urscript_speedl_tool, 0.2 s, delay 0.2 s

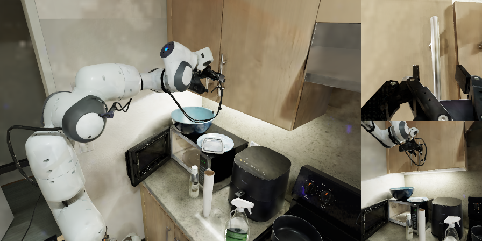R 178 266 1030, 67 47 58, -65 0 76, 53. Camera 986, 0 42 91, 100 0 0

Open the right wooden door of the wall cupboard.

speedl(in_tool([-0.003, -0.001, 0.005, 0.00, 0.00, 0.00]), a=5)
rq_move(103)
